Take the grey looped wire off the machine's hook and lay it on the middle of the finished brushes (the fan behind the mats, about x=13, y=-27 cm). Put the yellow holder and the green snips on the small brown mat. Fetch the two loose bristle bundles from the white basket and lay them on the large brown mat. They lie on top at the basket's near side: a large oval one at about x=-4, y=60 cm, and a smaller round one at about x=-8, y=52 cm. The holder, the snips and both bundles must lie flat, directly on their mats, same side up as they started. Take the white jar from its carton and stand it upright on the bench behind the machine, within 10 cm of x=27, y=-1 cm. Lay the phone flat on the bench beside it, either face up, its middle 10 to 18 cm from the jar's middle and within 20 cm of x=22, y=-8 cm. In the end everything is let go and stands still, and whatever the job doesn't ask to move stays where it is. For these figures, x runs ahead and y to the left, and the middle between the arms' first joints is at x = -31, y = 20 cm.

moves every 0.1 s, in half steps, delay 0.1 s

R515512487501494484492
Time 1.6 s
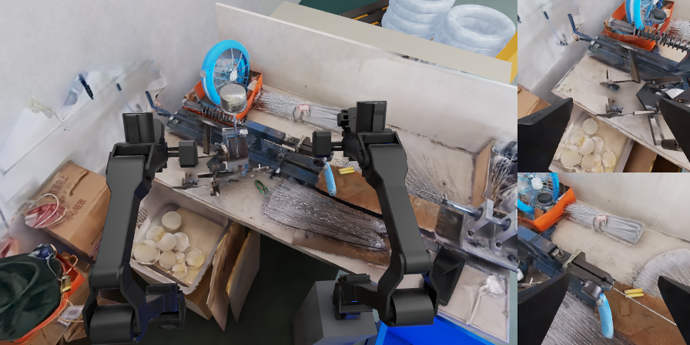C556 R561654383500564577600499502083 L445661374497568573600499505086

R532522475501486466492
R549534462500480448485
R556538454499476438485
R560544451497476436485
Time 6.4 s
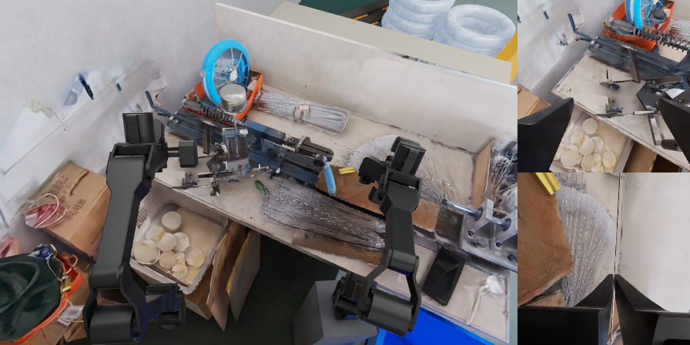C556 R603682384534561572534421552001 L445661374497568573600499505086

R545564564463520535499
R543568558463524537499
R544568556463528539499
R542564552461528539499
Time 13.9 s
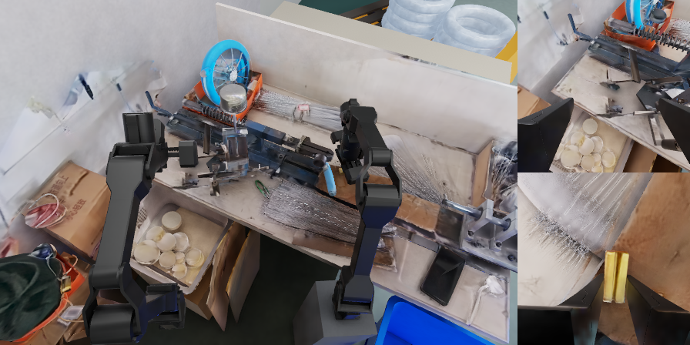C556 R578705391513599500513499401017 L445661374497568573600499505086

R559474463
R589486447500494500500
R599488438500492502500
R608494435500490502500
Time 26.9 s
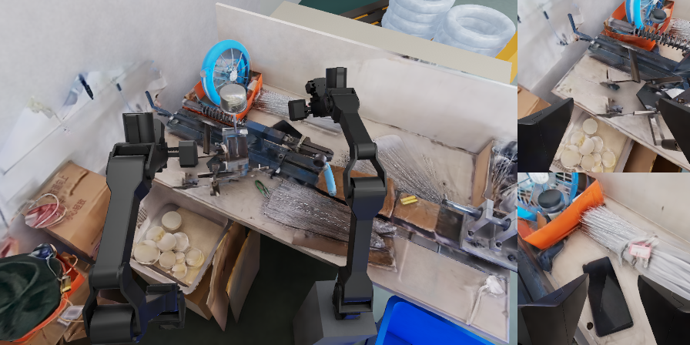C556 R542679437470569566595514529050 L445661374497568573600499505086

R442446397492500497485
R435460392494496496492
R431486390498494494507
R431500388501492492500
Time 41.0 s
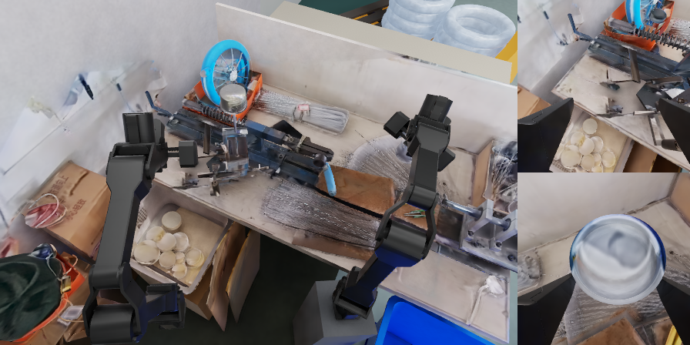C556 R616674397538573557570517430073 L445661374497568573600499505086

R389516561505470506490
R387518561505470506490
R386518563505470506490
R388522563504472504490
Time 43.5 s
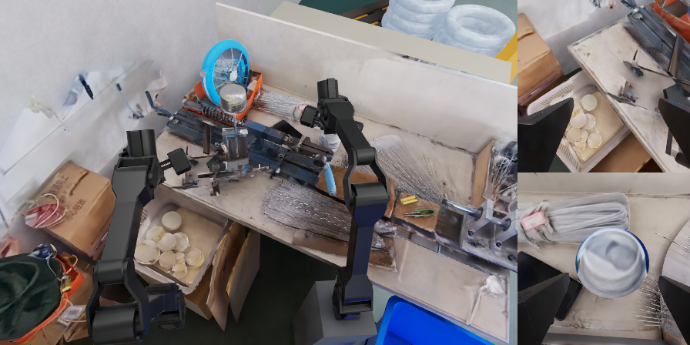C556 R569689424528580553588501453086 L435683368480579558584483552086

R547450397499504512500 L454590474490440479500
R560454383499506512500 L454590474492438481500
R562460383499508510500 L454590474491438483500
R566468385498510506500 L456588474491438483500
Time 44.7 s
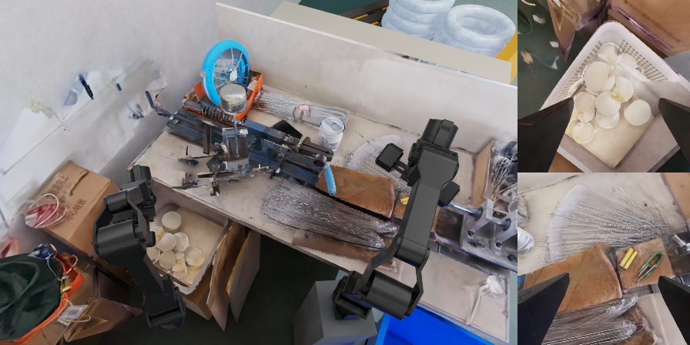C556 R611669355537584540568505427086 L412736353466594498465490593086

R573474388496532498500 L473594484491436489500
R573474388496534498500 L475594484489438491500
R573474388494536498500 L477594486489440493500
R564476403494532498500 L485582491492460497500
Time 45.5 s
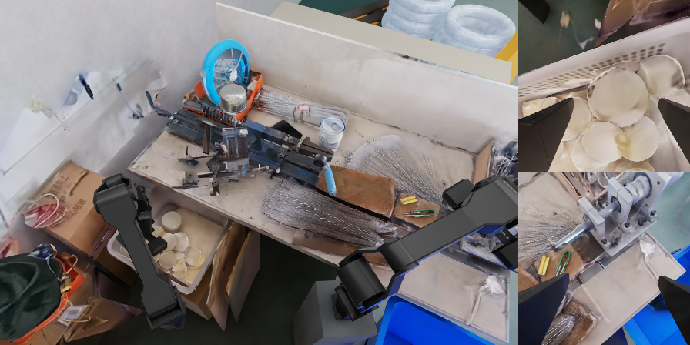C556 R633661321549585519538499408086 L406764349478594473422500562086

hold
hold
L503530514502498500500
L508558529
L501572518
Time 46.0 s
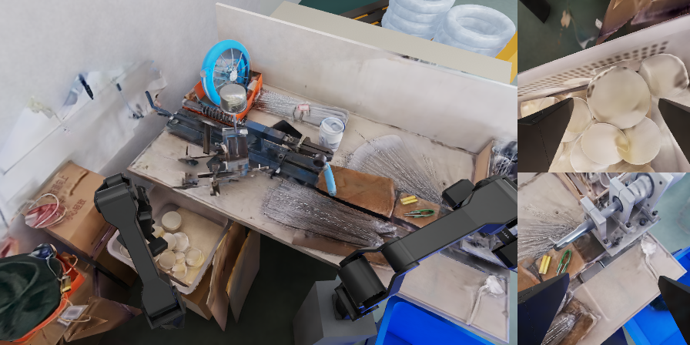C556 R633661321549585520539499408086 L406770351479594473421500562086

L492570501502500500500
L489552491
L493534493
L494514500
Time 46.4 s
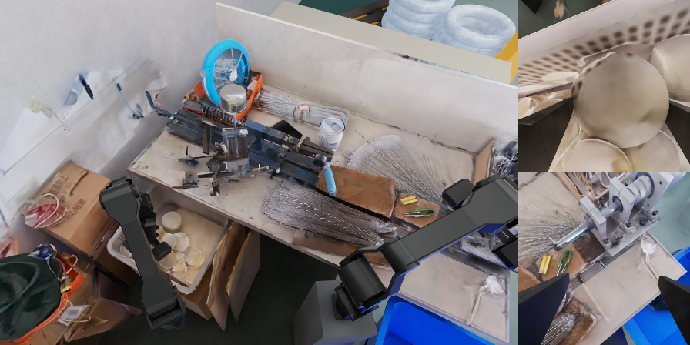C556 R633661321549585520539499408086 L405781350479594474421499561086

L498506500
L500500502502500500495
L500500502502500500495
L500500500500500500490
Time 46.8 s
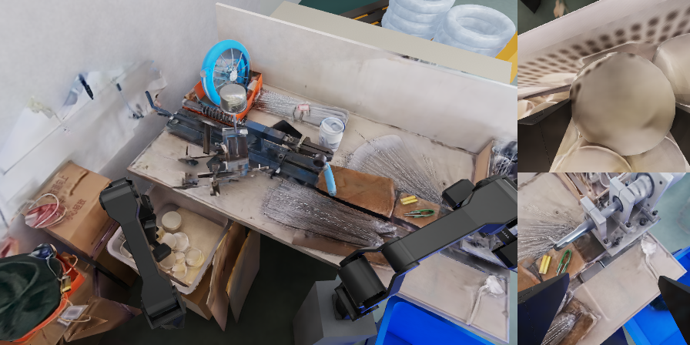C556 R633661321549585520539499408086 L405782350479594474421499561078

L500498500500500500490
L500500500500500500495
L498500500500500500490
L500500500500500500495
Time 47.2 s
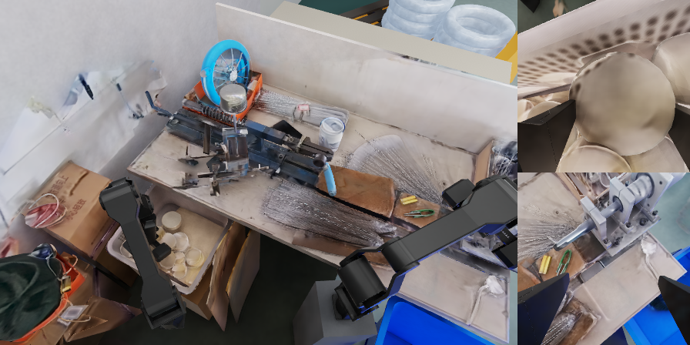C556 R633661321549585520539499408086 L405781350479594474421499561075

L500500500500500500495
L500500500500500500495
L500500500500500500505
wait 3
L500478500
L502456500
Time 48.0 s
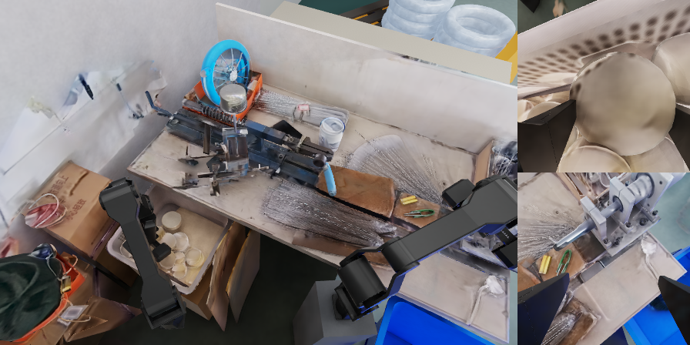C556 R633661321549585520539499408086 L405780350479594475421499561075

L523440494504514500500
L541438491510530501500
L561434485512546501500
L569428486516554501500
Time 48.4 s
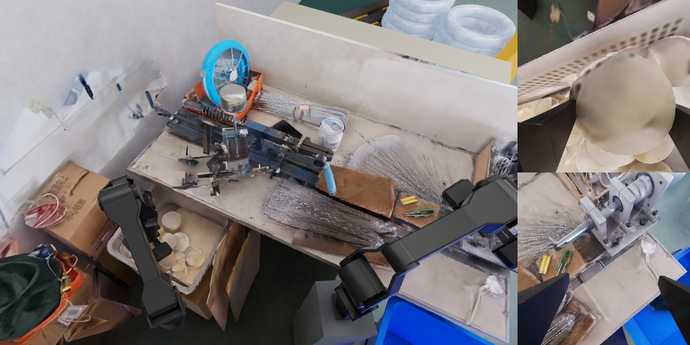C556 R633661321549585520539499408086 L412767349475595484433495574075

L573426486516558501500
L573426486516558501500
L575430490516560503500
L577432490514562503500
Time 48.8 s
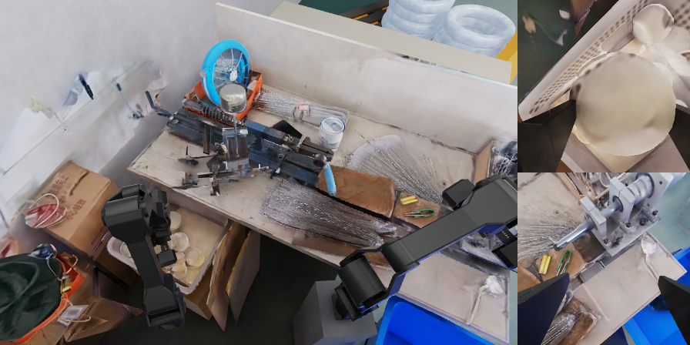C556 R633661321549585520539499408086 L426752346472596506468485594075

L577434492512562503500
L577434492512562503500
L579436492512562505500
L583436493512562505500
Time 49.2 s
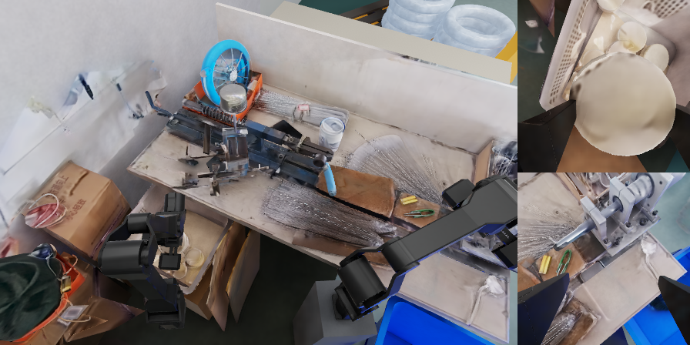C556 R633661321549585520539499408086 L442739344477594526511476597075

L583438495510562505500
L585438497510562505500
L587438497510562503500
L588438499510560503500
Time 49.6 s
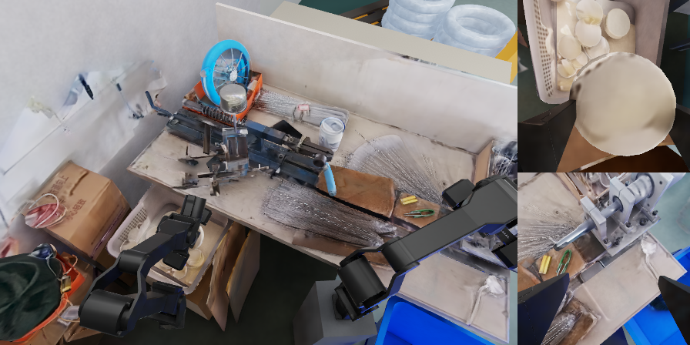C556 R633661321549585520539499408086 L458727343489591540551471581075

L590438501510560505500
L592440502510558505500
L596442502510558505500
L598444504512556505500
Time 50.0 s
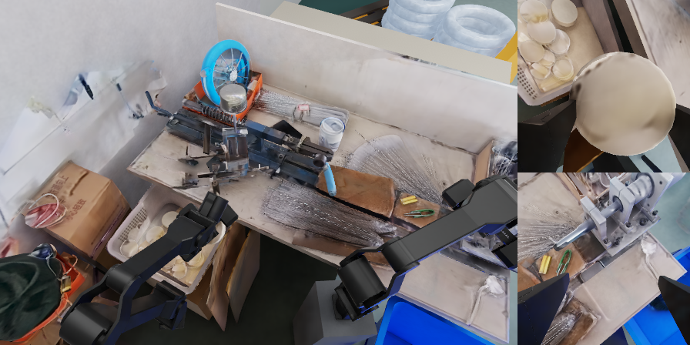C556 R633661321549585520539499408086 L476715343505588546579468552075

L600446506511556507500
L602446508511554507500
L604448509511552509500
L608452509513550509500
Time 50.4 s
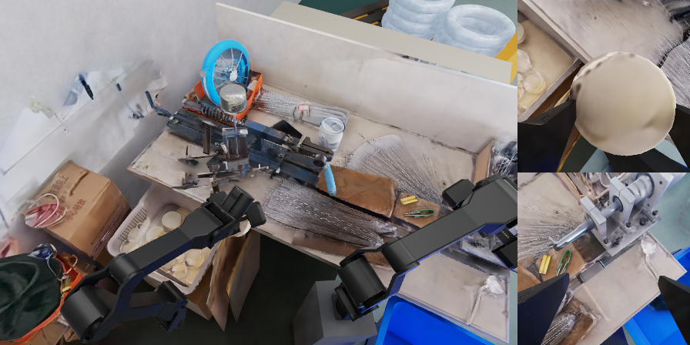C556 R633661321549585520539499408086 L496705345519585548594470516075

L609454513515548509500
L609454515515546511500
L613456515515544511500
L615456517517544509500
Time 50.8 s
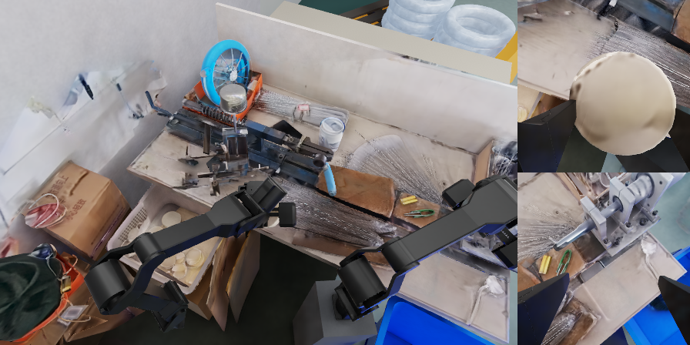C556 R633661321549585520539499408086 L517697348529583548595477481075

L615460517519544510500
L615462519519540510500
L617462518519538508500
L617464520522538506500
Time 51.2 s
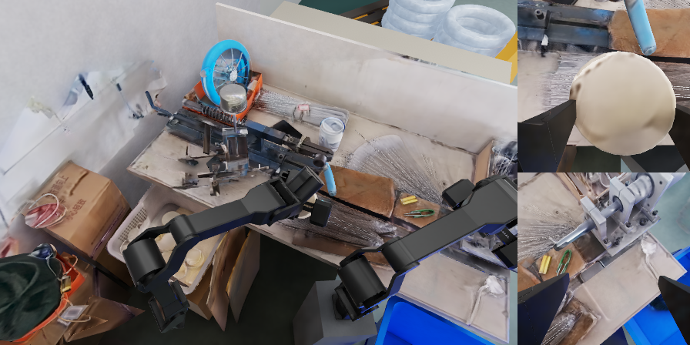C556 R633661321549585520539499408086 L540690352539579548587486452075

L619466520524536506500
L621468522524534506500
L619472522524534506500
L618472524526534504500
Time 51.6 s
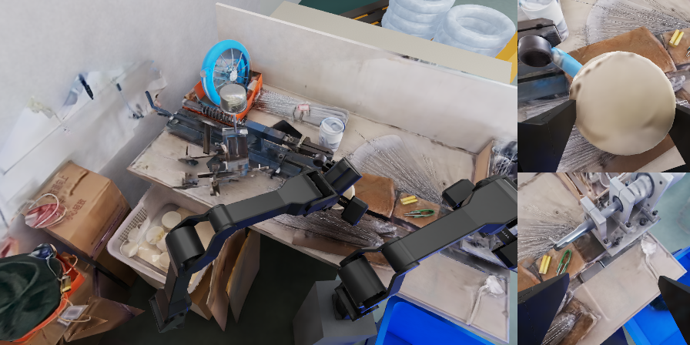C556 R633661321549585520539499408086 L564684357548573549572499431075

L620478530526530500500
L622486532524528496500
L609508545519524488500
L598526554514520479500
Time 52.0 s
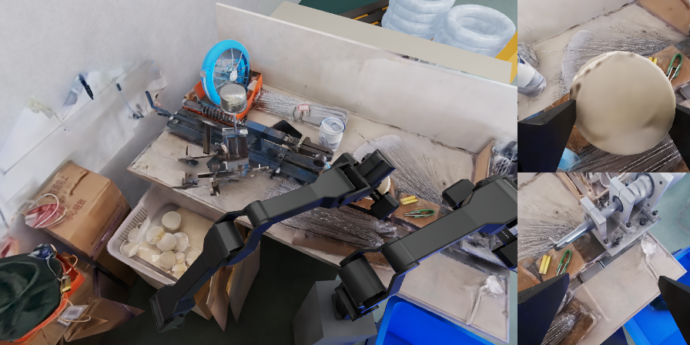C556 R633661321549585520539499408086 L588683364560563549556510418075

L567550562504512470500
L541564564499506466500
L518562544496504476500
L510550523497502488500
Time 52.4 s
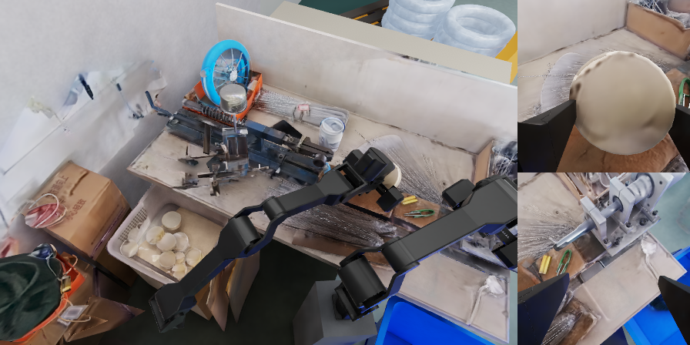C556 R633661321549585520539499408086 L598696376574550546553499415075

L505522506
L502506502
hold
hold
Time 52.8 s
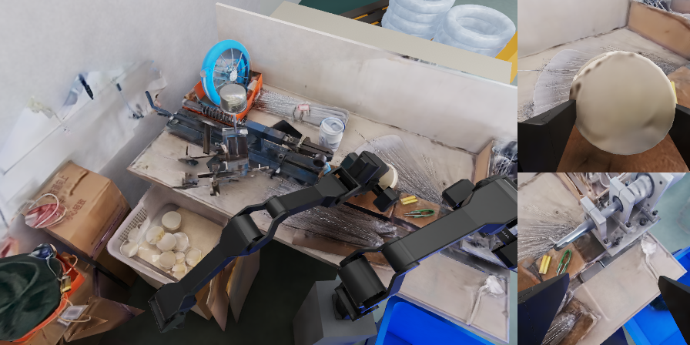C556 R633661321549585520539499408086 L598698377575548545553498415075

hold
L504514498500500500509
L508526499
L510530501
L512526503
L512520505
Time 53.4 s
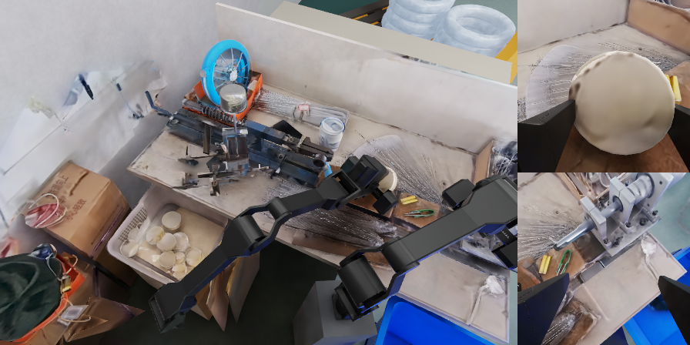C556 R633661321549585520539499408086 L600703376575549545552498415076

L511518507
L511518507
L511524507500500500509
L506518504
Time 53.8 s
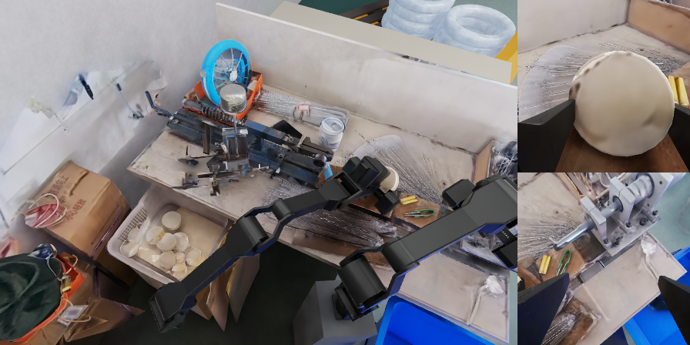C556 R633661321549585520539499408086 L602705378576547545552498415077

L500516502
L498508500
L500504500
hold
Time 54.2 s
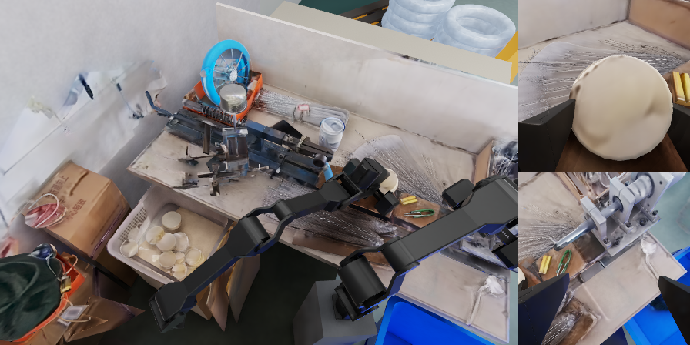C556 R633661321549585520539499408086 L602707378576548545552498415077

hold
L500504500500500500514
L500500500500500500509
L500502500500500500505
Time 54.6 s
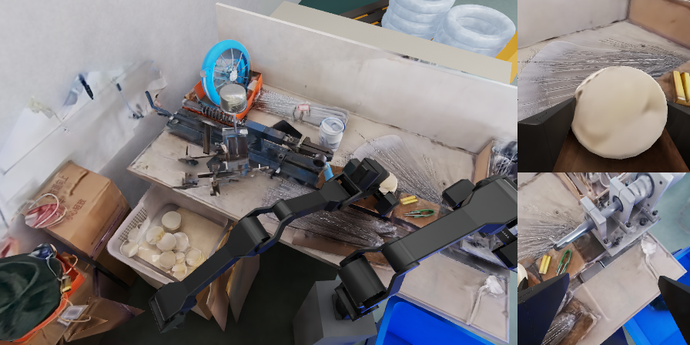C556 R633661321549585520539499408086 L602708378575548545552498415087

hold
hold
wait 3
L496476498
L494452496
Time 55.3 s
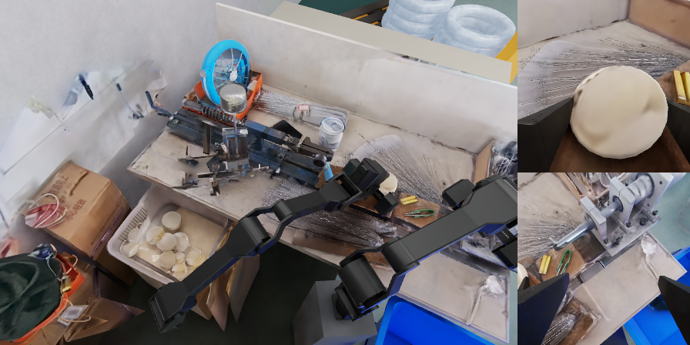C556 R633661321549585520539499408086 L602707378575548545552498415085

L490428473500504506500
L490416451501506512500
L474422428495506516500
L457434416491504515500
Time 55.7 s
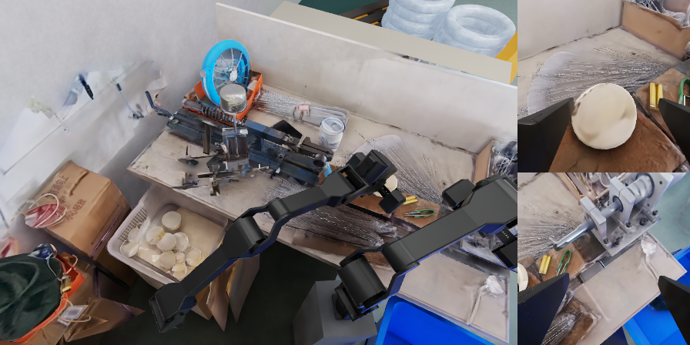C556 R633661321549585520539499408086 L600691370574553542549501413085

L422468419479494508492
L398492427472486500492
L382514442464478495489
L380520448464474495493
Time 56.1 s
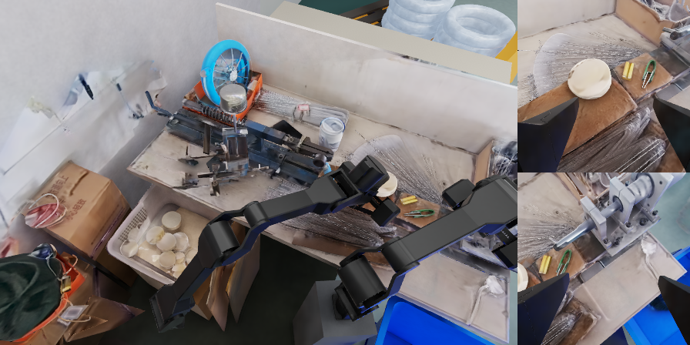C556 R633661321549585520539499408086 L578687353568563538559484421068

L379520458464470495500
L381524462462468497500
L380524470462466497500
L380528472462462497500
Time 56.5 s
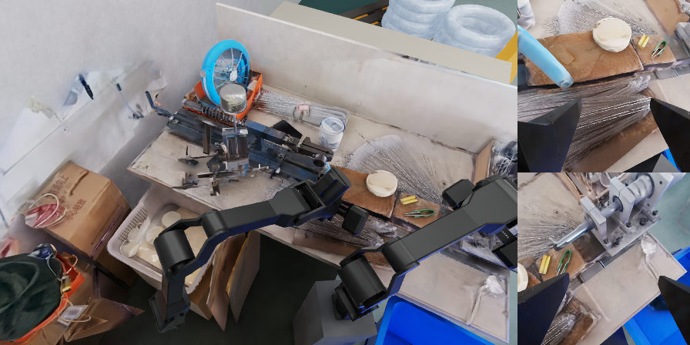C556 R633661321549585520539499408086 L557690346562569537573467440069

L380530476462460497500
L381530478464458497500
L383530480464454499500
L385530483464452499500
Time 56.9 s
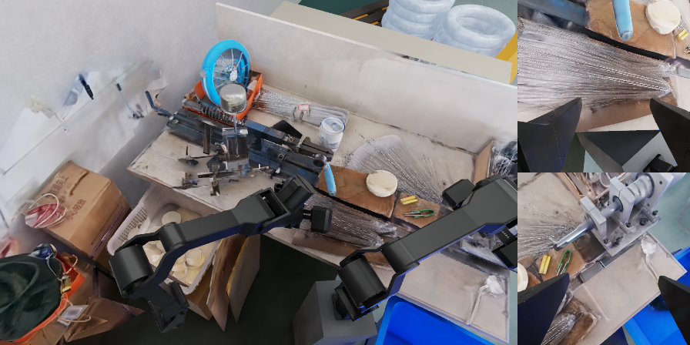C556 R633661321549585520539499408086 L534694341552577536585455473069

L387532485464450499500
L389534485466448499500
L393536485468446499500
L395538487470444500500
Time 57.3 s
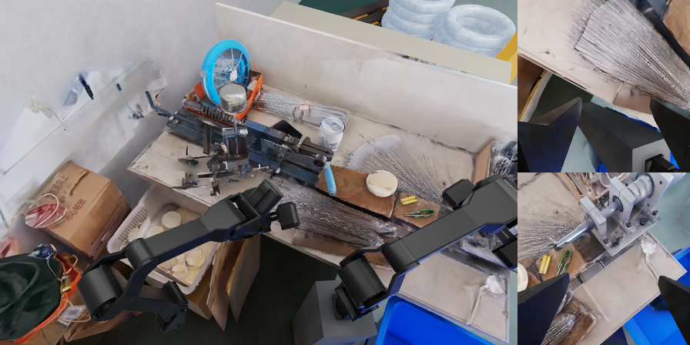C556 R633661321549585520539499408086 L512700338539585535587454516069

L397538489470440500500
L401538490472438500500
L404538492472436500500
L406538492474434500500
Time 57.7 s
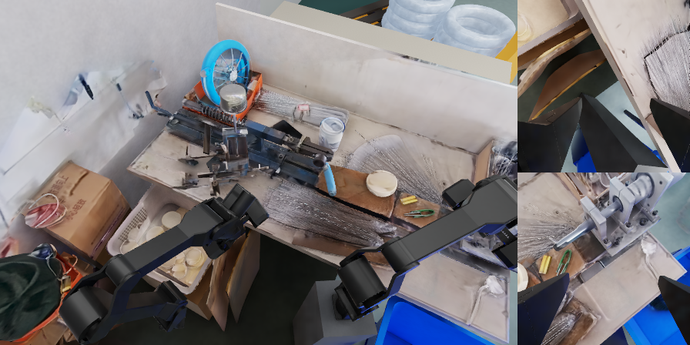C556 R633661321549585520539499408086 L492707336524592531570461560069

L410536495476432498500
L410538495476432498500
L416538495478430498500
L418538493478430500500
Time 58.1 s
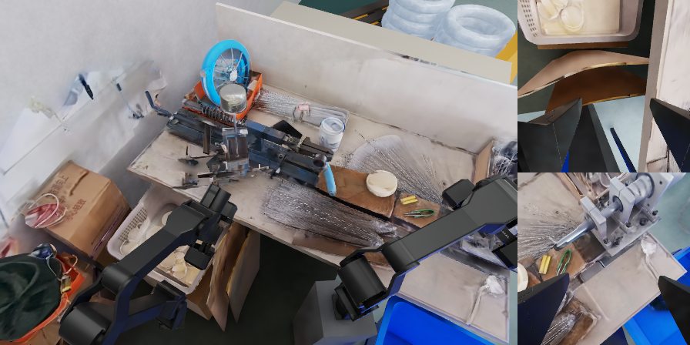C556 R633661321549585520539499408086 L475713335511596525533473590069

L424536496478428500500
L424536498480428500500
L428538498480428500500
L428540496480426498500
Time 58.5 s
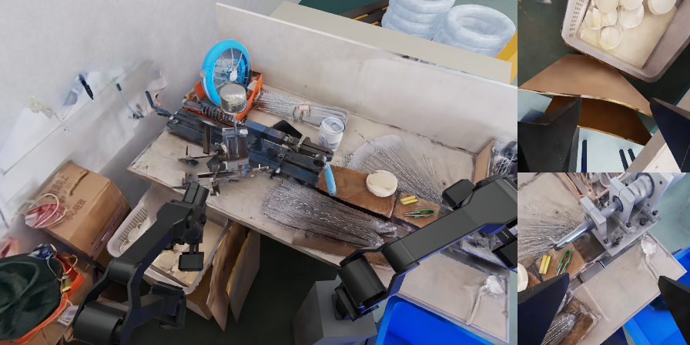C556 R633661321549585520539499408086 L460720335500599513485487598069

L430540498480426500500
L432542500480426500500
L436542503478426500500
L436544503478428502500
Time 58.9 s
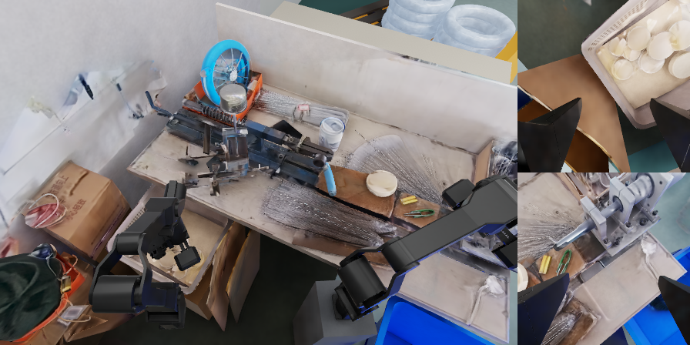C556 R633661321549585520539499408086 L447729336497600498438500578069

L437548505476428504500
L439550507476428504500
L443554509474430504500
L445558510469432506500
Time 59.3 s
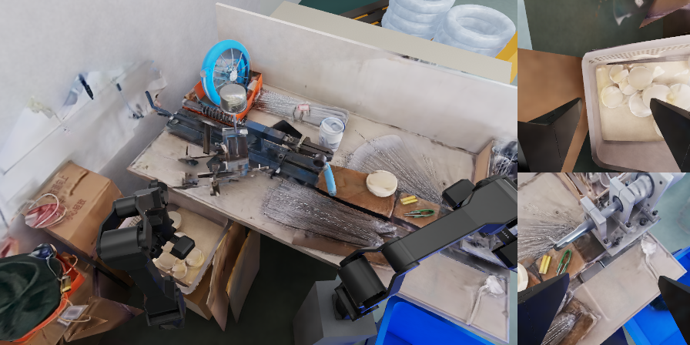C556 R633661321549585520539499408086 L433741338500597476406508533069

L445564510467434507500
L447566510467434509500
L453576508465438509500
L459584511465440509500
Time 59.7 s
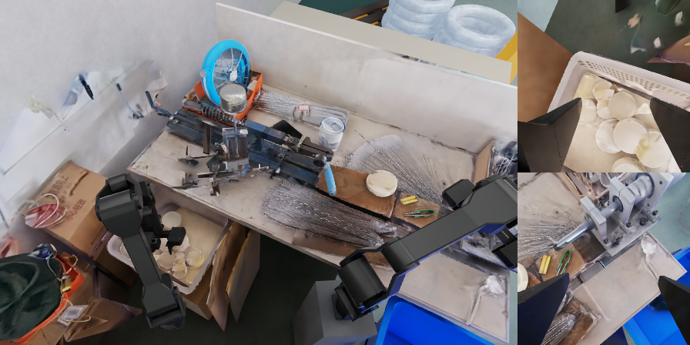C556 R633661321549585520539499408086 L423753339507590458400504492069

L475586508475458508500
L488584505486474505500
L496550502492490501500
L498518500
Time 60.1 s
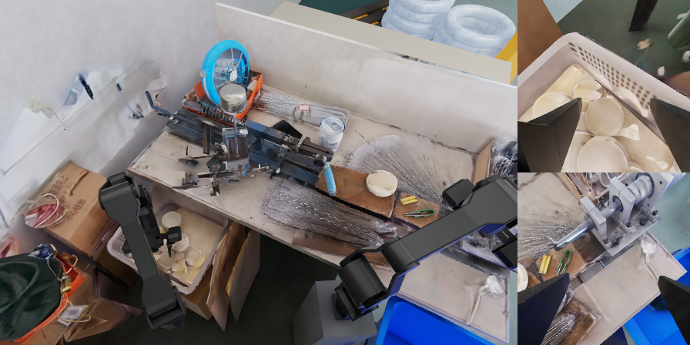C556 R633661321549585520539499408086 L419769340514584448404498472069

hold
hold
hold
L500500500505522488500
L500498502508542479500
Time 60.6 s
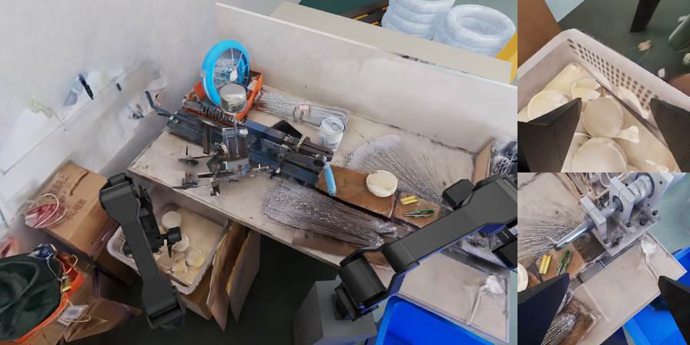C556 R633661321549585520539499408086 L420769340514584448403500474069

L500498504511562469500
L500498502513568465500
L500498502513572463500
L500498504511572463500
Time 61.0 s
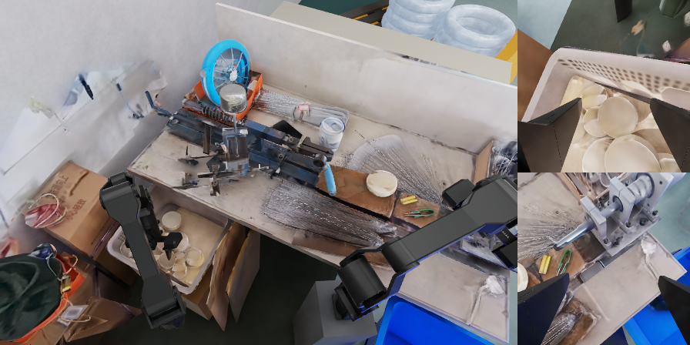C556 R633661321549585520539499408086 L421768340512586450405525520069

L500498504511572463500
L500498504511574463500
L500498502511574465500
L500498502511572465500
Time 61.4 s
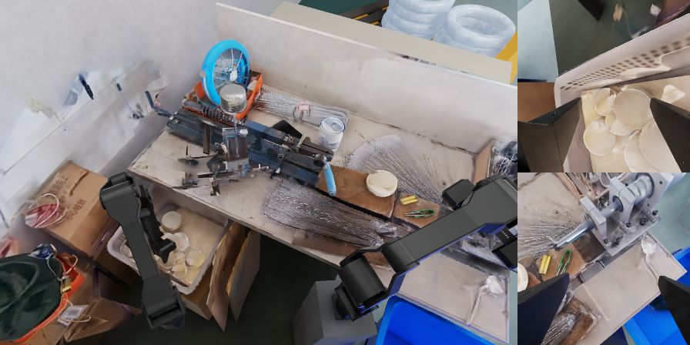C556 R633661321549585520539499408086 L422767340510587451436543564069

L500498504511572465500
L500500502509572465500
L500498504509574465500
L500498504509574465500
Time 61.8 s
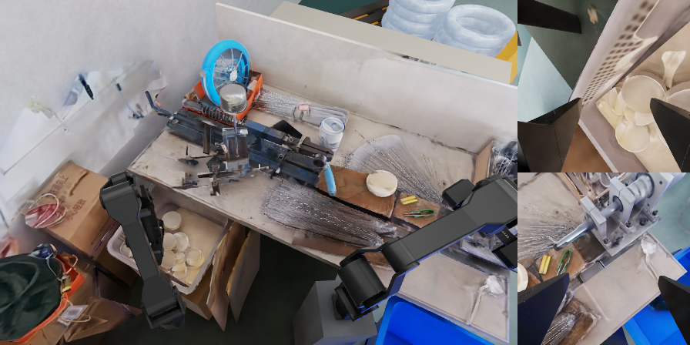C556 R633661321549585520539499408086 L422767340509588453487548587069

L500498504509574465500
L500498504509574465500
L500498504509572467500
L500498504509574467500
